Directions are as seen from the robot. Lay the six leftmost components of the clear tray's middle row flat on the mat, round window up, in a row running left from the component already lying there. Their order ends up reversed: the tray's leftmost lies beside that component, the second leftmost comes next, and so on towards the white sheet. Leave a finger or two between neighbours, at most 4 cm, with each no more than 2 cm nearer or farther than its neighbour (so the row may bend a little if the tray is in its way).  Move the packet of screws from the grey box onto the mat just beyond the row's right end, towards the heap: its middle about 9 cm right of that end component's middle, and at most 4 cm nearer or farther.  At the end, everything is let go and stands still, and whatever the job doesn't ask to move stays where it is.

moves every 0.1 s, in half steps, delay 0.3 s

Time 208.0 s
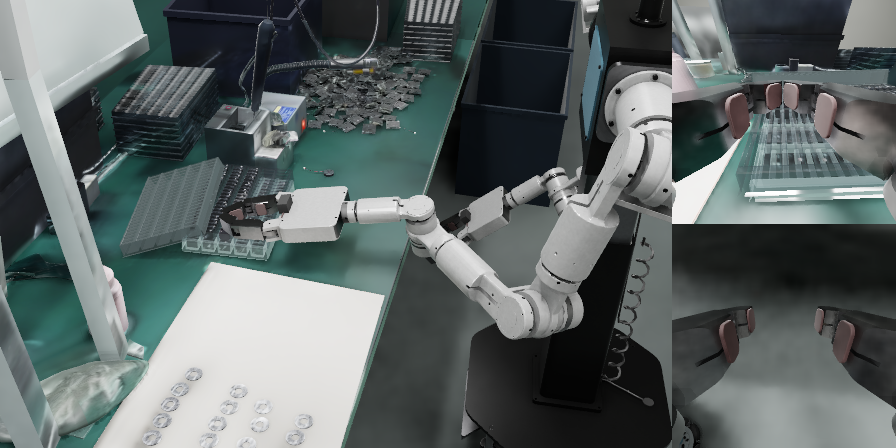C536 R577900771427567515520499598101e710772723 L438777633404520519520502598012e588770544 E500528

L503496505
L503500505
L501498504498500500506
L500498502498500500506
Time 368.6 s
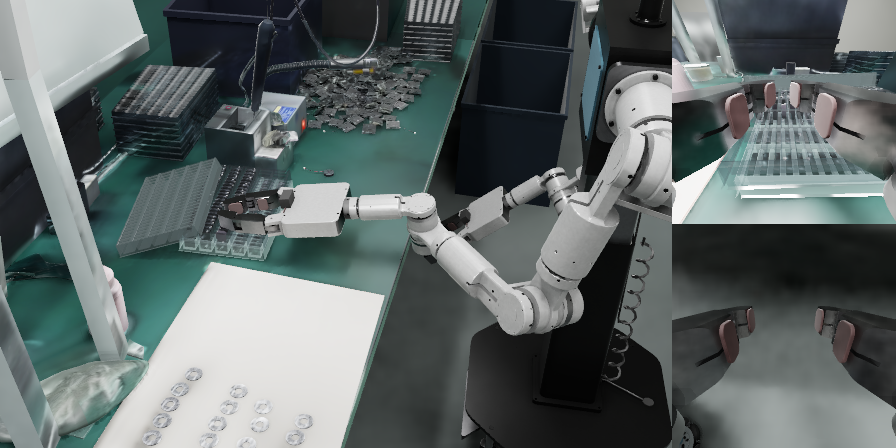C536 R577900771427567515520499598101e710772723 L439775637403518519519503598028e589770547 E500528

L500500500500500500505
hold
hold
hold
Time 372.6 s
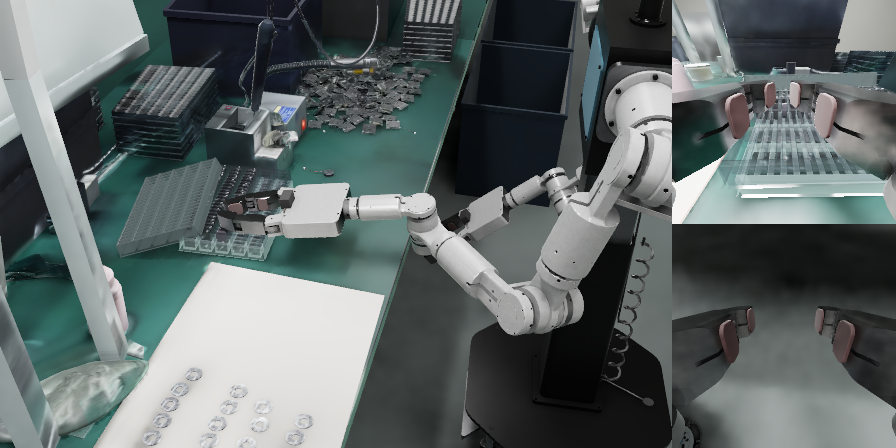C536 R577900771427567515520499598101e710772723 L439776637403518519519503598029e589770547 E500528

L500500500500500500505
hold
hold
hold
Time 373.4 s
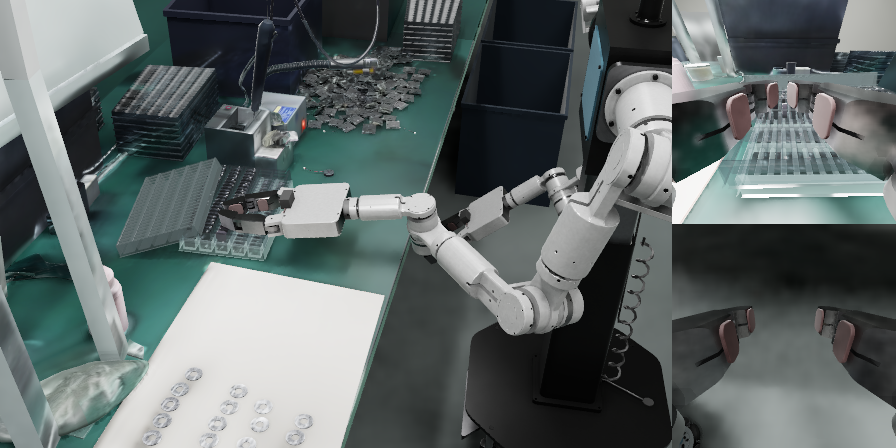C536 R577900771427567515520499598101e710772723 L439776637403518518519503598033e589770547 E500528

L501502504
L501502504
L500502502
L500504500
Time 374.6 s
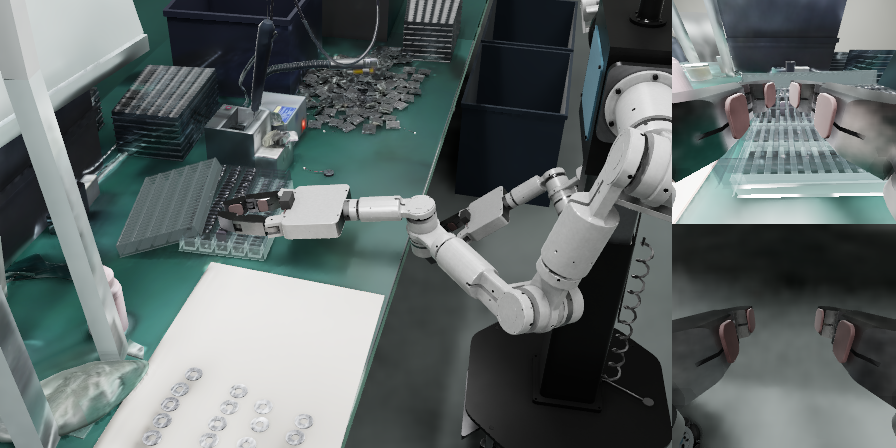C536 R577900771427567515520499598101e710772723 L439777638403517519520502598029e589770548 E500528

L500504500
hold
hold
hold
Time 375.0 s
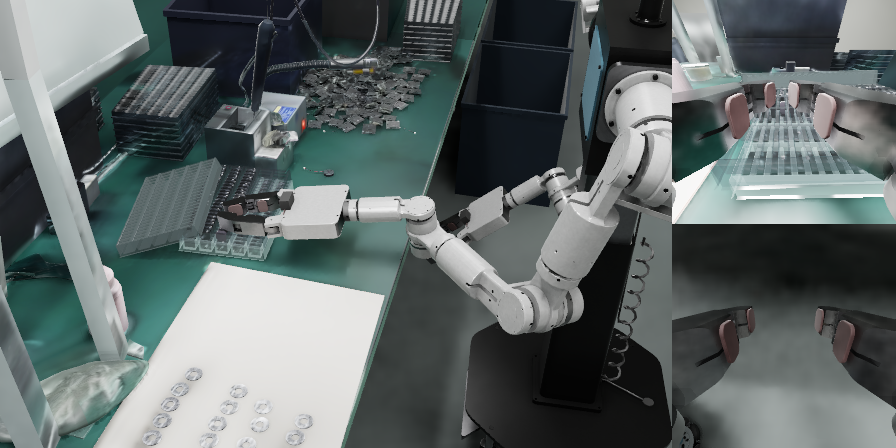C536 R577900771427567515520499598101e710772723 L438777638403517519519503598030e589770548 E500528

hold
L500500500500500502500
L502500500501500506500
L502502500501500506500
L500500500499500506500
hold
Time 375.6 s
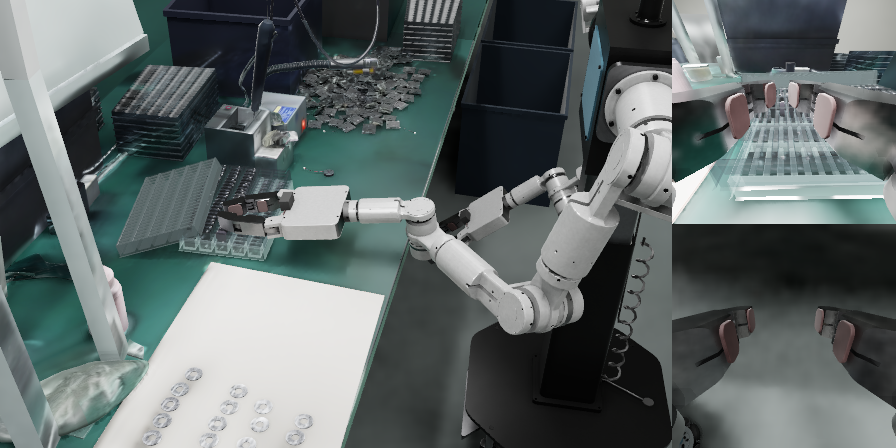C536 R577900771427567515520499598101e710772723 L438777638403515519519502598030e589770548 E500528

hold
hold
hold
L504500501
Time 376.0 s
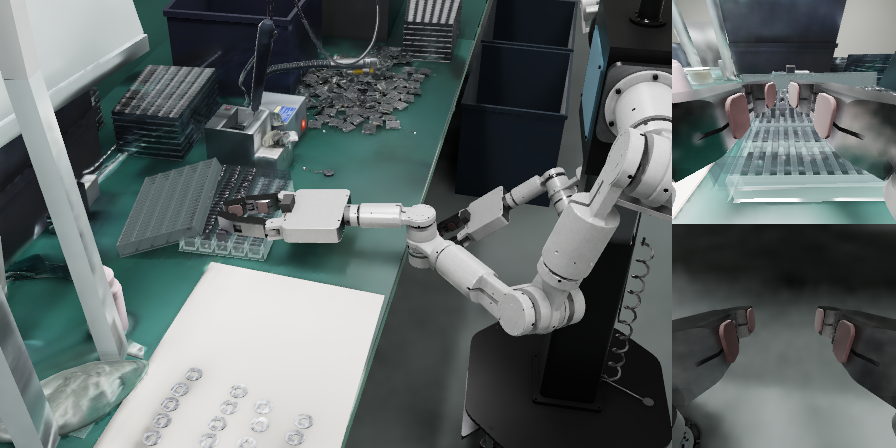C536 R577900771427567515520499598101e710772723 L438777637403512519519503598030e590770547 E500528

L506500501
hold
L502498500
L504498499
L504500499
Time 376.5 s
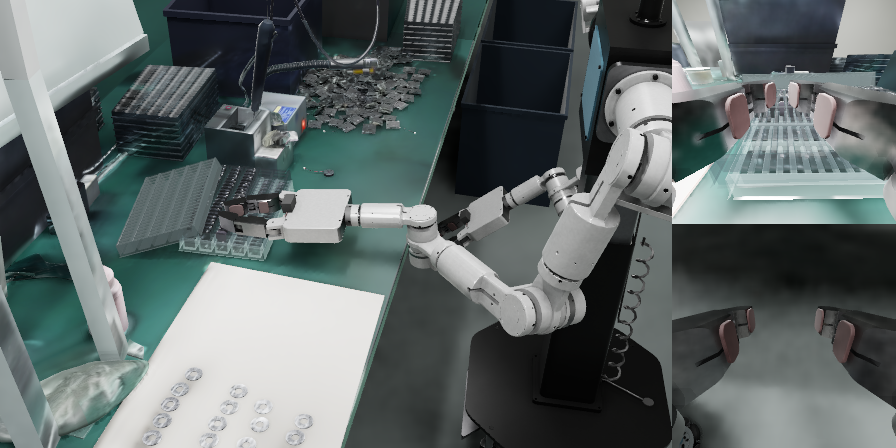C536 R577900771427567515520499598101e710772723 L439777638403512519519503598030e590771547 E500528

L504500501
L504498501
hold
hold
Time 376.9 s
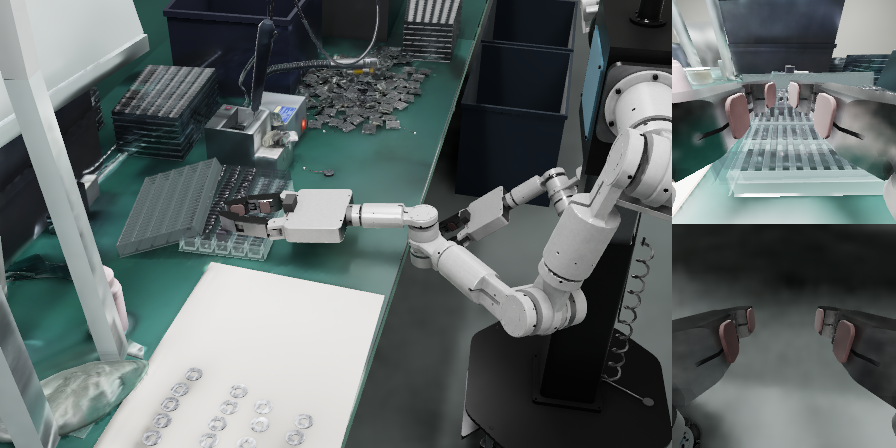C536 R577900771427567515520499598101e710772723 L440777638403512519519503598030e591771547 E500528

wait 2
L500500498500500498496
L499500496499500496500
L497498496499500496500
L498498498501500494500
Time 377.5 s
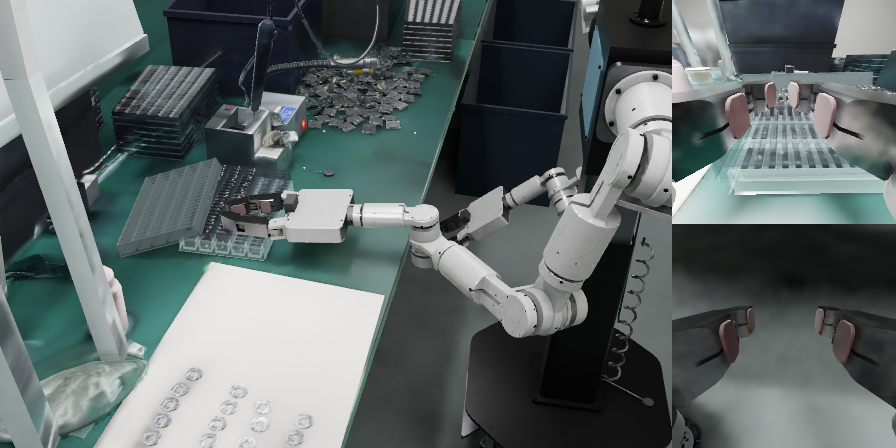C536 R577900771427567515520499598101e710772723 L440777638403513519519503598024e591771547 E500528

hold
hold
hold
hold
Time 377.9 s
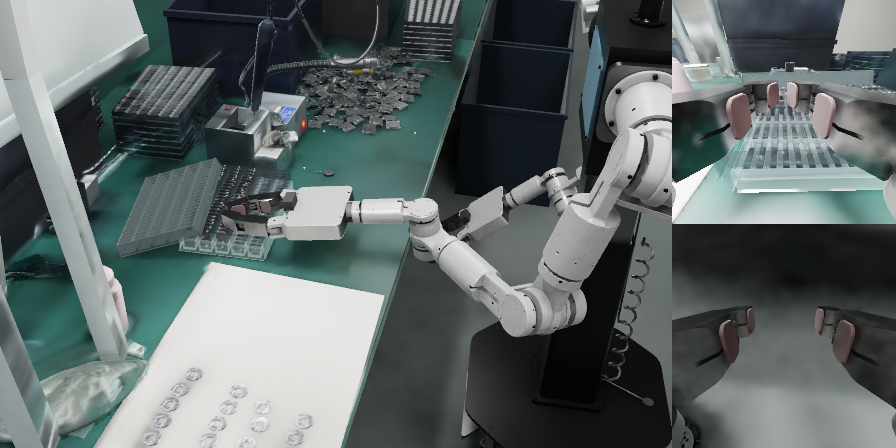C536 R577900771427567515520499598101e710772723 L440777638403516519520503598024e590771547 E500528

L498500500
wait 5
L500500498
L498500498
L498500498
L498500498
hold
L498498498
hold
hold
hold
hold
L500500500500500500495
L500500500500500500495
hold
hold
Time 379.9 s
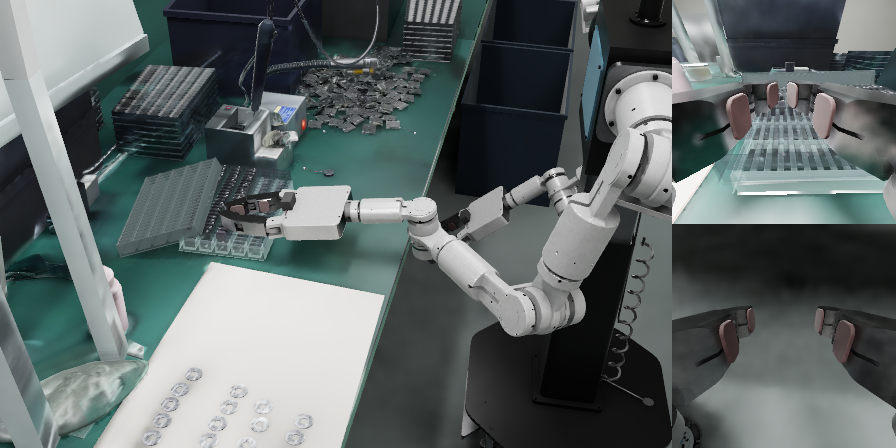C536 R577900771427567515520499598101e710772723 L439777637403516519520503598018e590770547 E500528

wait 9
L502500502500500500505
L502498502500500500505
hold
hold
hold
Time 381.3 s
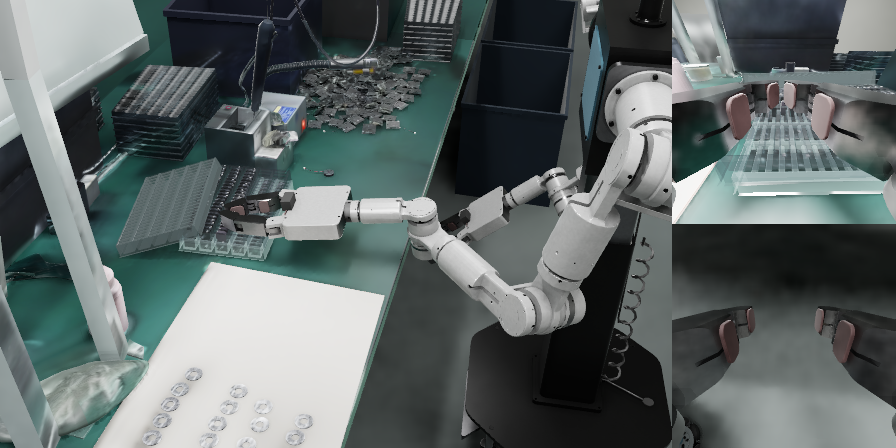C536 R577900771427567515520499598101e710772723 L439777637403516519520502598022e590770547 E500528

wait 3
L500500502
L501500504
L503500504
L503500504
L501500504
L501500504
L499500504
hold
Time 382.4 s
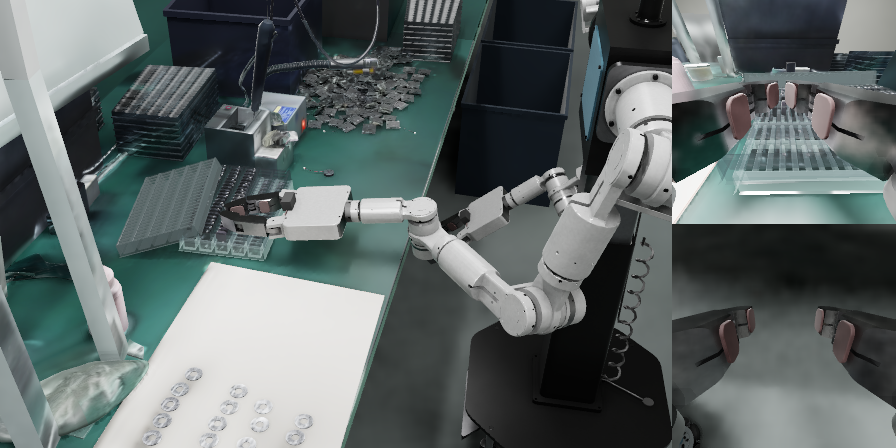C536 R576900771427567515519499598101e710772723 L439777637403516519519502598022e590770548 E500528

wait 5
L500498502
hold
L502500502
L502500502
L501498504
L498498502
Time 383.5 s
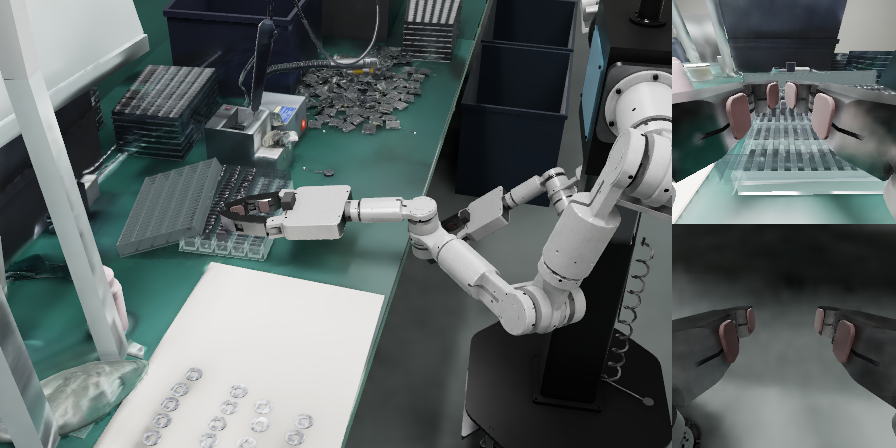C536 R576900771427567515519499598101e710772723 L439777637403517518519503598022e590770548 E500528

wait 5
L498494500
L498490500
L502484502
L502478502
L495476505498500488540
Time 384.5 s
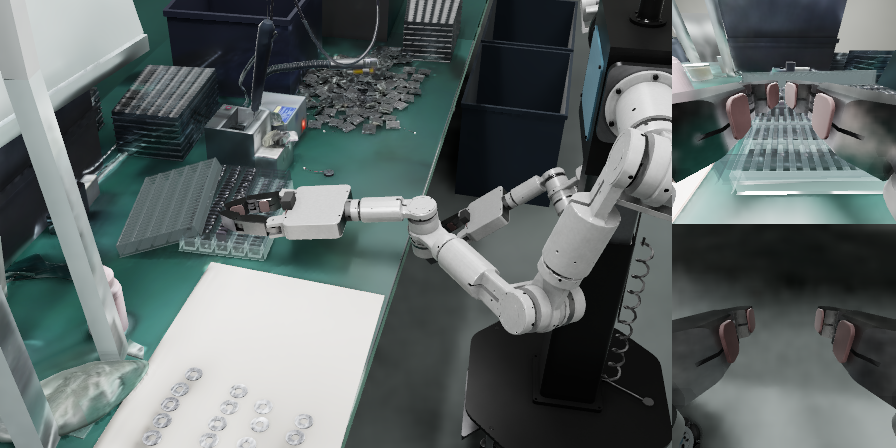C536 R576900771427567515519499598101e710772723 L439777638403517518519503598022e590770549 E500528

L489476508497498476540
L492472510501498484515
L498482519502500487523
L500492520499500486522
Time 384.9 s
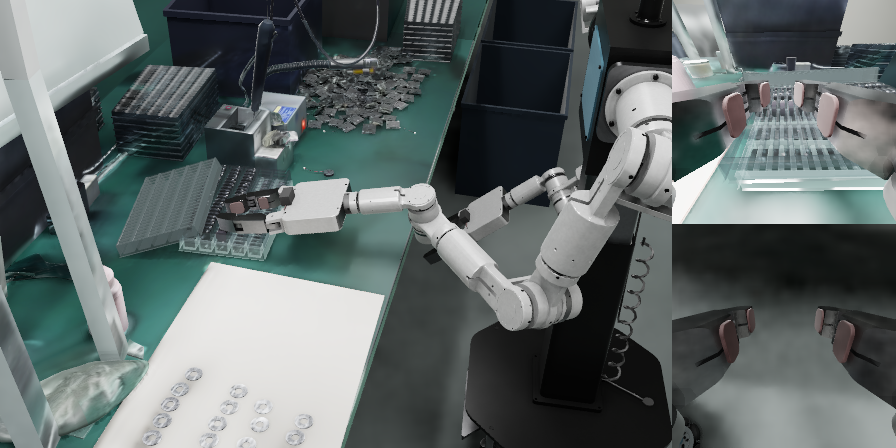C536 R576900771427567515519499598101e710772723 L439775638405527517519503598063e587768552 E500528

L500494522501500485505
L498492521502500489500e465470519
L500492518500498492500e466470513
L499492516498498490520
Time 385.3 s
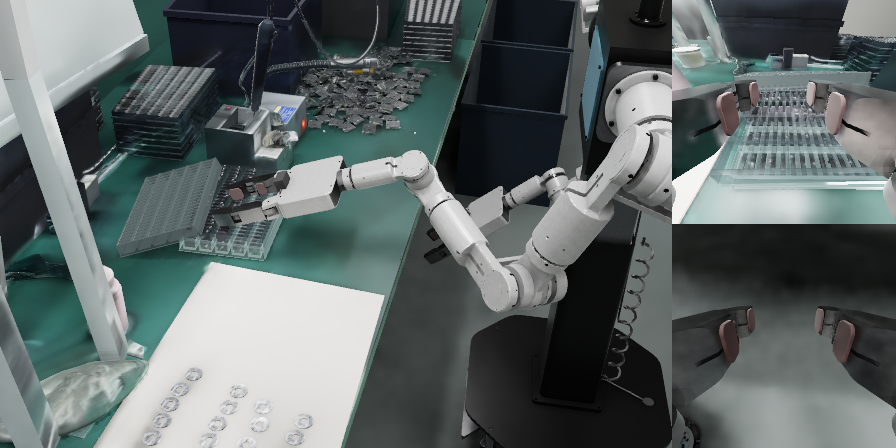C536 R576900771427567515520499598101e710772723 L439772643409537517519500598084e581763559 E500528

L501496514500500490520
L501494514502500491505
L502498512500500492500e475474507
L502496510499500494500e472474501
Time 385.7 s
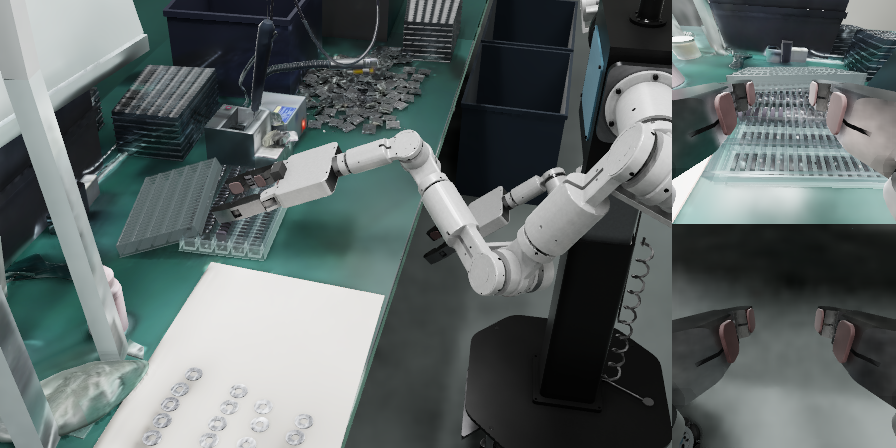C536 R576900771427567515520499598101e710772723 L439772646412545517518498598101e575757563 E500528

L500494510499500496500
L500496508501498494500
L500498508501498494500
L500496510e481480498
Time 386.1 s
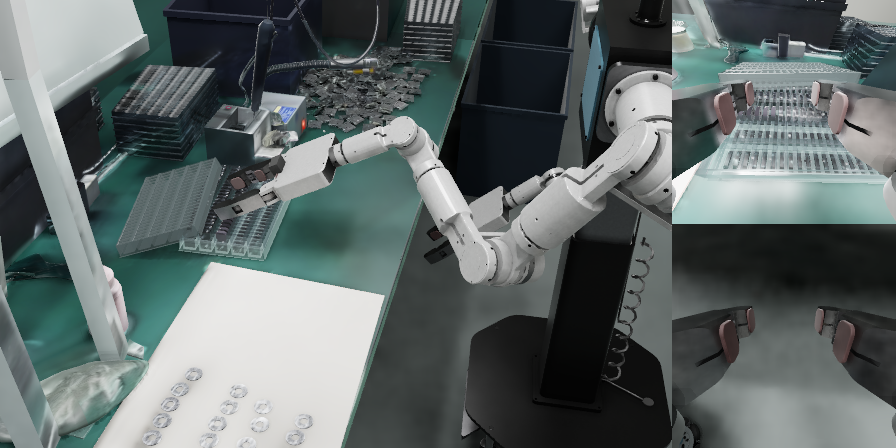C536 R576900771427567515520499598101e710772723 L439772648414549516517498598102e572753565 E500528

L503500506500500498500e482484489
L502498502500500498500
L501498504499500496500
L503502504
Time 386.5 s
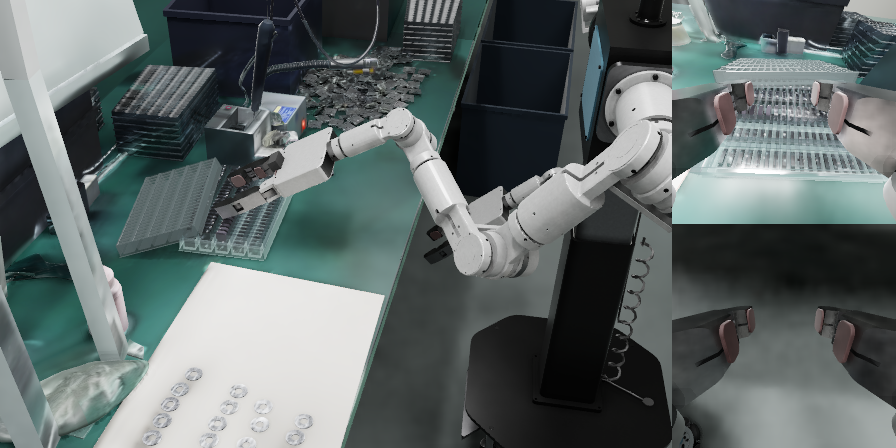C536 R576900771427567515520499598101e710772723 L440772650416551516516496599101e569750567 E500528

L503498506
L503500504502500498500
L503502504e487486496
L503502504499500496500e487486496
